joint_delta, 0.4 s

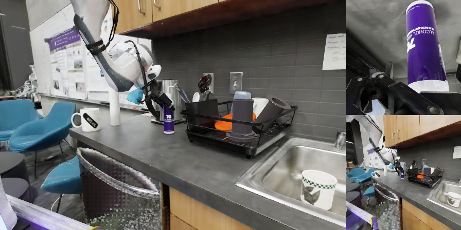R joints -43 12 22 -127 -83 166 95, 612 -207 108, 50 -40 -77, 65 76 3, 88. Camera -184 -555 256, 91 37 -19, 38 -93 -2

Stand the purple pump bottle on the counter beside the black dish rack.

R507502497503497486502500
